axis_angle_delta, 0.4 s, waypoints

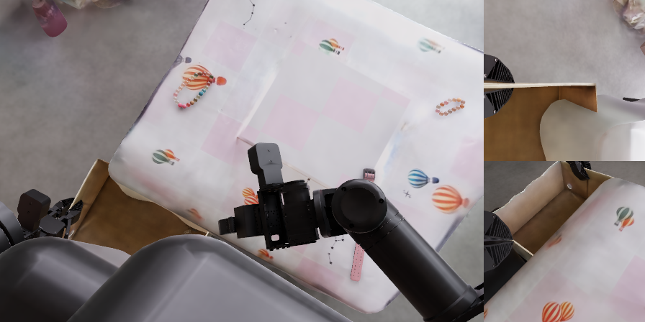R 149 60 112, -32 43 -85, 49 -69 -53, 0. L 29 407 -61, 57 0 -82, 0 -100 0, 3. Camera 150 25 981, 15 8 -99, 46 -89 0

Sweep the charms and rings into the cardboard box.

right position: 0.4 -1.1 0.5; rotation: 0.25 -0.29 -0.92 1.1
left position: -0.6 0.3 0.0; rotation: -0.14 -0.67 0.73 0.1; gripper: 0.0
